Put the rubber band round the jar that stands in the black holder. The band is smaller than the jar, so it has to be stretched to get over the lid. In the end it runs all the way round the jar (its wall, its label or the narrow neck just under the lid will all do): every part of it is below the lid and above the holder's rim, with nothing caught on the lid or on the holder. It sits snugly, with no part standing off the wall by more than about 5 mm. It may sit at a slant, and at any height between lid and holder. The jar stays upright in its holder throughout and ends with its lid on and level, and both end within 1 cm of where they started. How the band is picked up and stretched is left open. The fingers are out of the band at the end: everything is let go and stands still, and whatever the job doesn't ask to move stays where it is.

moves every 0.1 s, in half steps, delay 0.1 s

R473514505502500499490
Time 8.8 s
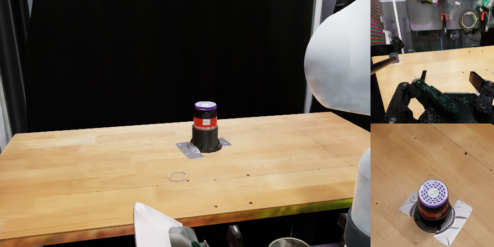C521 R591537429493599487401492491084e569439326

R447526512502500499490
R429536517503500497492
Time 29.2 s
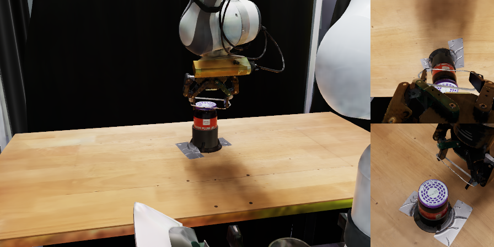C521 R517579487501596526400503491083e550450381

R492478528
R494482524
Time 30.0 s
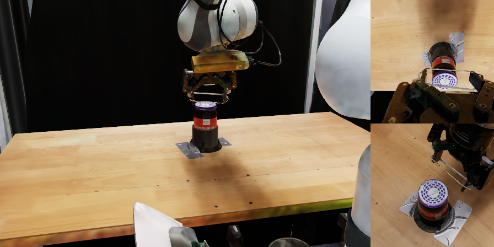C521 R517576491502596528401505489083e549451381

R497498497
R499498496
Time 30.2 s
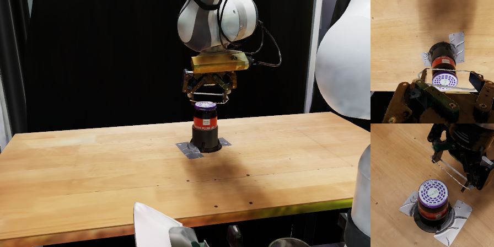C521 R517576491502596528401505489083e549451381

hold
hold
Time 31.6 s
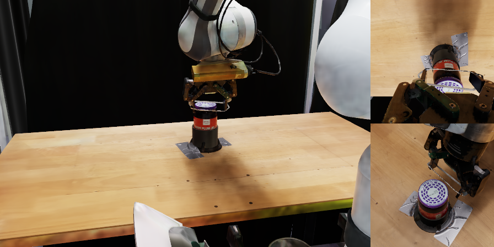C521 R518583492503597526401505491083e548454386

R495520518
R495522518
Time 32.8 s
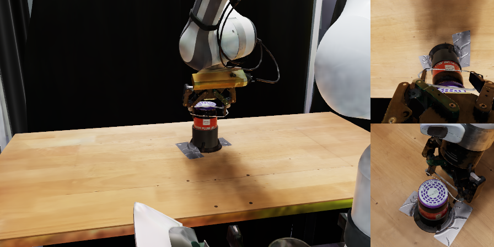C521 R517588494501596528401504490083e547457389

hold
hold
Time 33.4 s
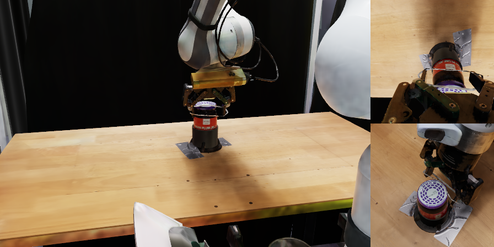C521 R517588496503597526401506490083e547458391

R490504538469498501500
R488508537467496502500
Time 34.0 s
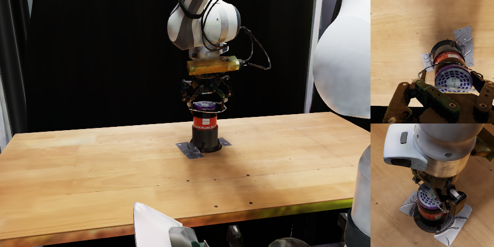C521 R517587502508600505401509490084e546467399

R486514539475498508500
R487514540478498508500
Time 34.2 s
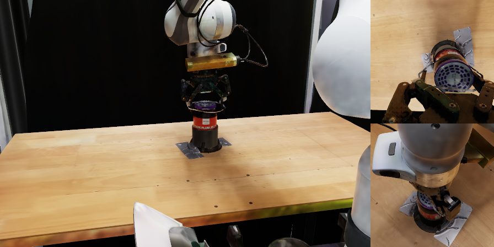C521 R517588504510600497401509490084e545471402

R488514537478498508500
R486512536478498508500
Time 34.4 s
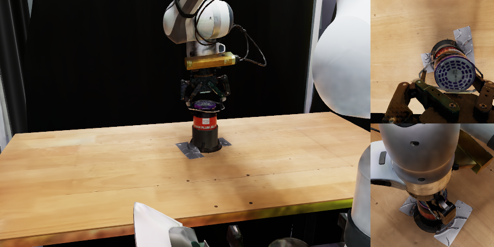C521 R517588505510599492401509489084e544476405

R486510533485498510500
R487514530485498510500
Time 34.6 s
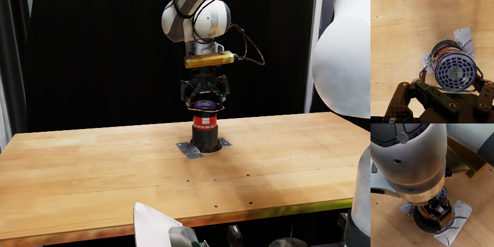C521 R517589506511599487401510489084e544480408

R486518526484498512500
R486520526481498511500
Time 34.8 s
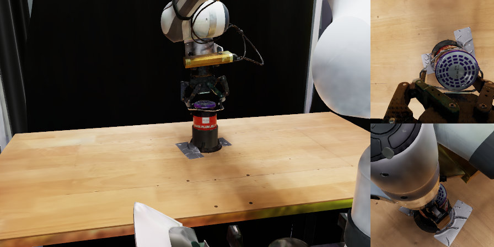C521 R517590507512598485401510489084e543483409

R486520526486498512500
R485518529493498514500
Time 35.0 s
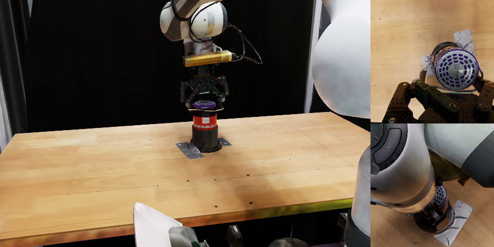C521 R517590507513597479401511488084e543489412

R486516526498500515500
R486510523499500514500
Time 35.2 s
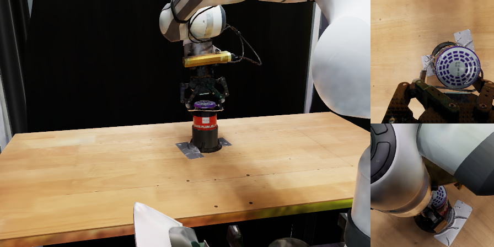C521 R517591508513596477401511488084e542492413

R484508522500500516500
R486508520500498516500
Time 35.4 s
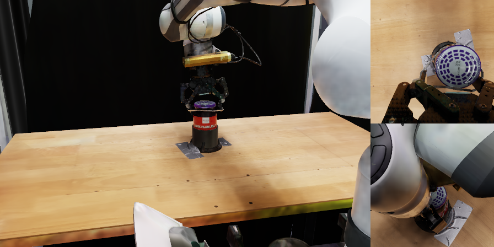C521 R517591508513596476401511488084e542493413

R486510520500498516500
R486510520502500514500
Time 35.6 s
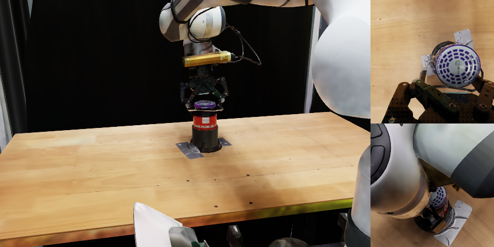C521 R517591508513596476401511488084e542494414

R487510519502500514500
R487510519502500514500
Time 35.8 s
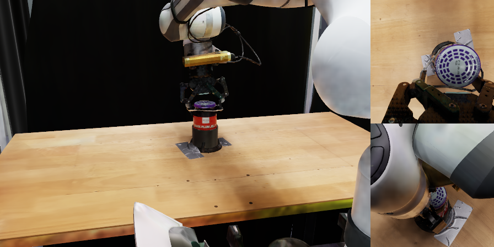C521 R517591508513596476401510487084e542494414

R487510519502500514500
R487510519502500514500
R487510519502500514500
R487510519502500514500
R484512522502500517500
R483512526500500518500
R483514529500502521500
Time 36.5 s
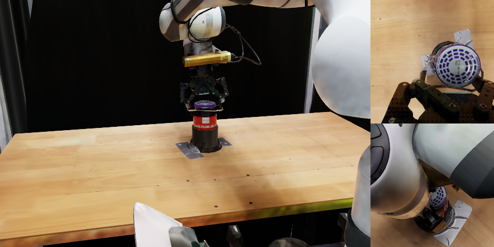C521 R517591508513596476401510487084e542494414

R481516533499502523500
R481516533500502521500
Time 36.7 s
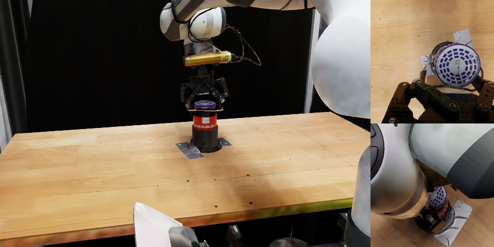C521 R517591508512596475401509488084e543495414

R481514533502500520500
R481514530505500517500
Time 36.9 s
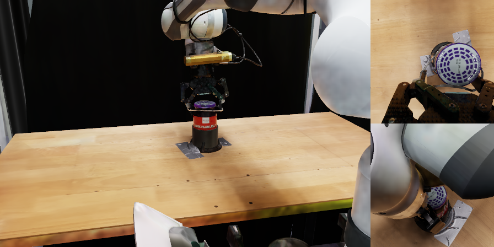C521 R517591508510596473401507488084e543497415

R481512530506500516500
R483512529506500516500
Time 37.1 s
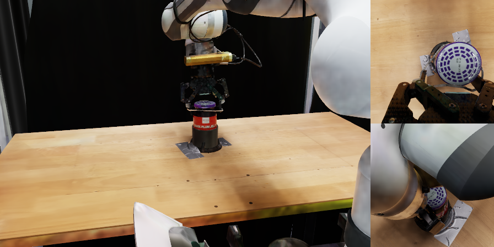C521 R516591508510596473401507488084e543498415

R483512529506500516500
R483512529506500516500
R483512529506500516500
R483512529506500516500
R483512529506500516500
R483512529506500516500
R483512529506500516500
R483512529506500516500
R483512529506500516500
R483508529507500517500
R483504529509500516500
R483500529510500518500
R483494529512500516500
R483496529512500516500
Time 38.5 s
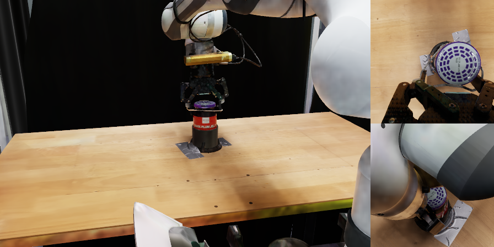C521 R516591509510596473401507488084e543498415

R484498527512500516500
R486496518508500515500
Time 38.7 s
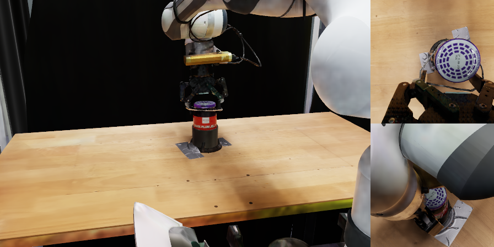C521 R516591510509596475401506488083e543498415

R488492513506500516500
R489490512505500514500
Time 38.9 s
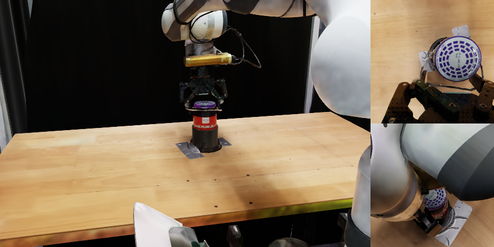C521 R516592510509597476401506488083e543498415

R489490512505500514500
R488490511505500514500
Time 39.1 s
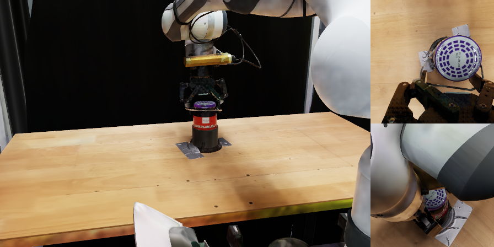C521 R516592511509597476401506488083e543498415

R488490511505500514500
R488490511505500514500
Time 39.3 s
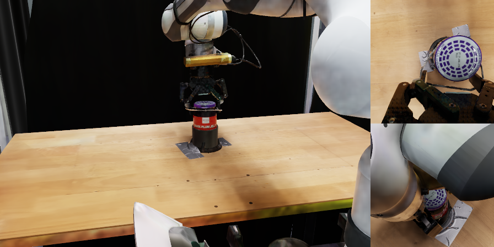C521 R516592511509597476401506488083e543498415

R488488511505500514500
R489488509505500514500
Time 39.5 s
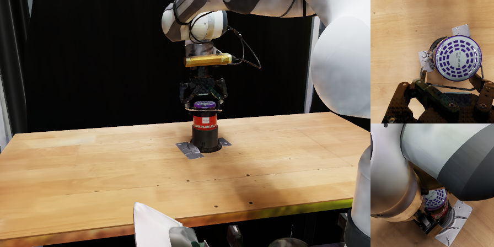C521 R516592511509597476401506488083e543498415

R489488509505500514500
R489488509505500514500
R489488509505500514500
R489488509505500514500
R489488509505500514500
R489488509505500514500
R489486509505500514500
R489486509503500513500
R489486509503500513500
R489488509503500513500
R489488509503500513500
R490490498510500515500
R492492485516500515500
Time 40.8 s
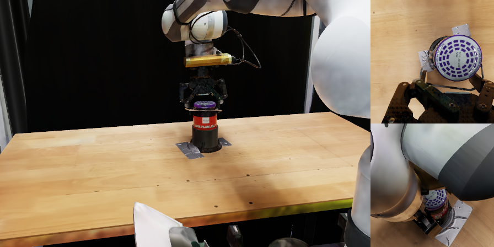C521 R515592511509597477401506488083e543497415

R495492470520500514500
R496488456525500513500
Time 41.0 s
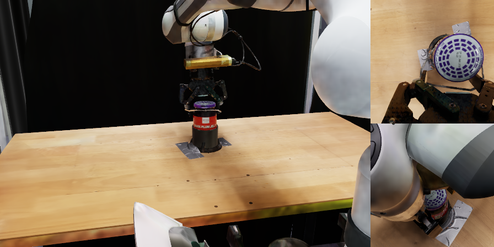C521 R515594511508598481401505488083e544494414

R500486442526500512500
R504486432528502510500
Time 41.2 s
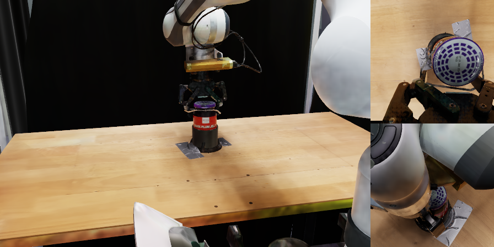C521 R514594510506599487401504487083e544487411

R511486424536502508500
R515486420543502507500
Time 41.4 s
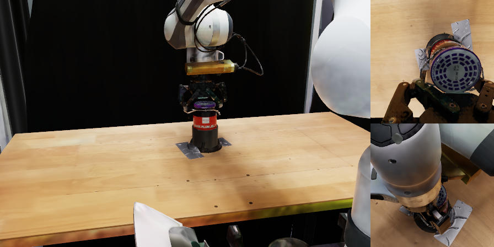C521 R514594509504600495401503487083e545479408

R517486413549502505500
R518486405551502503500
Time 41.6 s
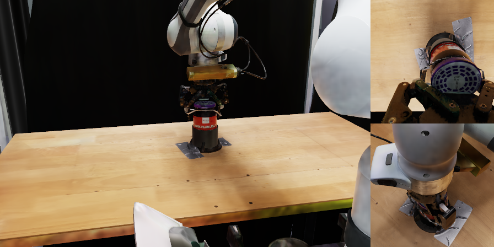C521 R515594507502600507401503488083e546472403

R517476408548502503500
R514466410544500504500
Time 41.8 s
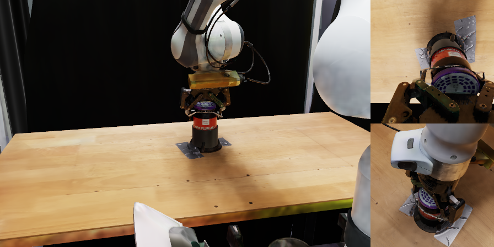C521 R515594504502598522401505489083e545466398

R514458419531502505500
R512454423518502505500
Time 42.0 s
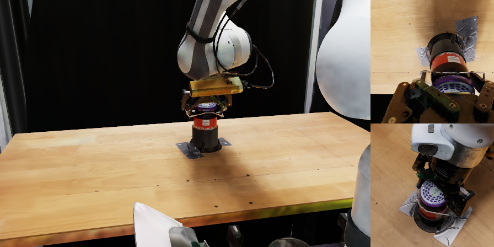C521 R516592502501594535401505489083e544462394

R512450428508502503500
R510448430
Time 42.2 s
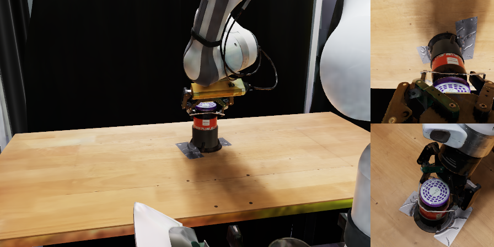C521 R516589500500591541401505489083e543460391

R509446428
R509442425491500502500
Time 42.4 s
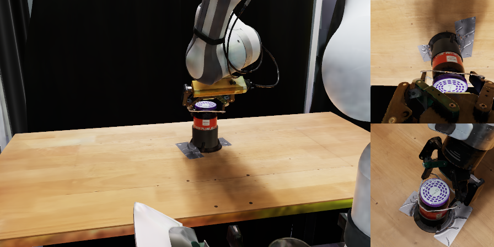C521 R516587499500591542401505490083e543458389

R510434420487500503500
R505426418481498503500
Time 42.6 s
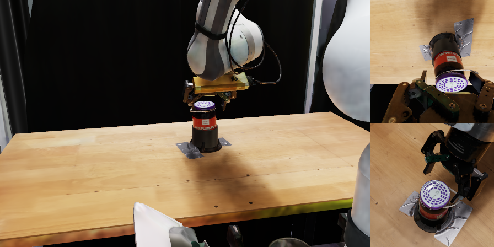C521 R517583497500590543401504490084e544455385

R507412411474496504500
R513400409471496504500
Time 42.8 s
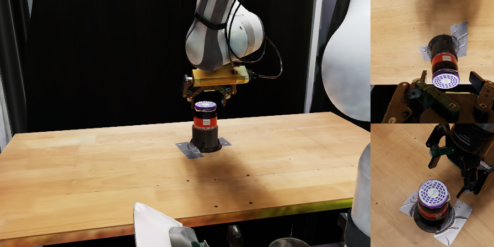C521 R516578493499592540401503490084e547452382

R515420423477496504500
R514448437484496503500
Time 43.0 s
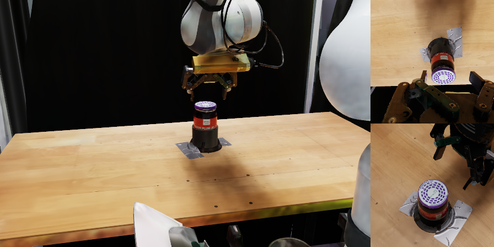C521 R516572490498594535400502491084e549448377

R510478448489496502500
R510498457490496501500
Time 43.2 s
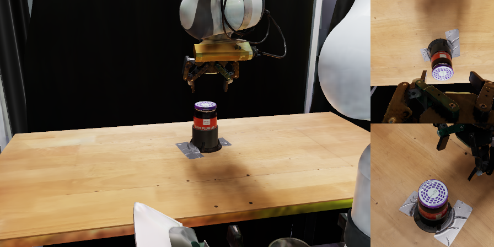C521 R517567488498594533400501490084e551446373

R508502464490496501500
R508500467493496501500
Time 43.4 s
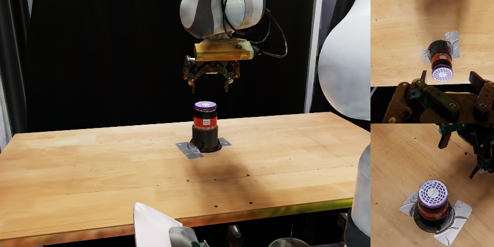C521 R517567487498594533400501490084e552446373

R506494473494496500500
R507492481
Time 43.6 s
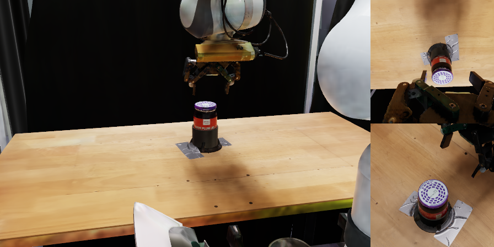C521 R517568485497595530401501489084e552445372

R502492487
R500494494
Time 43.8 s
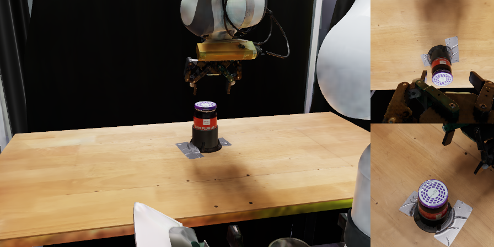C521 R518567483497596529401501488084e553445371

hold
hold
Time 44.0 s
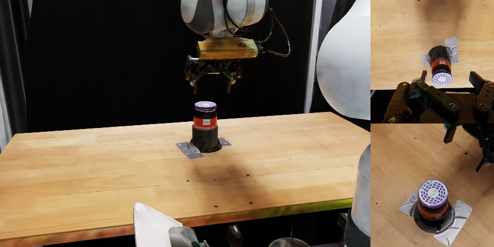C521 R518567482497596529401501488084e553444370

R500504506
R500504506
